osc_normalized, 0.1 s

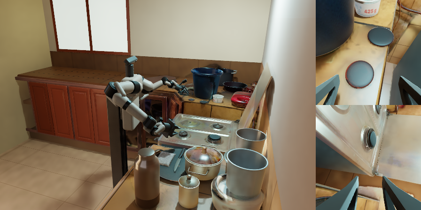R 453 -313 150, 60 69 -42, 40 20 90, 32. L 404 543 129, 86 11 -50, 13 -99 0, 79. Base. Camera 660 -1640 807, -23 91 -34, 97 24 0

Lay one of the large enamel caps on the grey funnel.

[0.000, 0.000, 0.000, 0.000, 0.000, 0.000, 0.29, -0.005, 0.034, -0.004, 0.007, -0.003, 0.014, -0.76, 0.000, 0.000, 0.000]
